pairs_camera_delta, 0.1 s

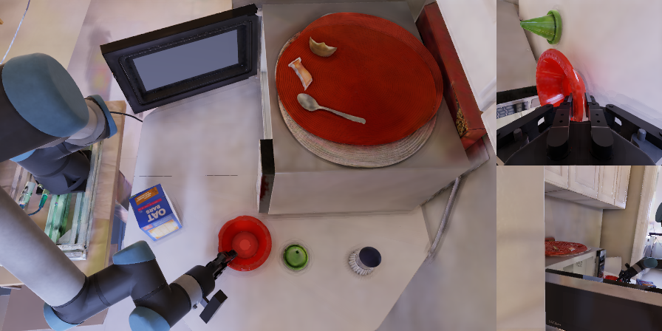R -51 253 870, 54 -24 81, -43 75 51, 16. Camera 925, 1 -44 -90

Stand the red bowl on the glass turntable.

position x=+1 y=+0 z=-1 rotation rx=+0.9 ry=+0.9 rz=-0.5 grip=+1
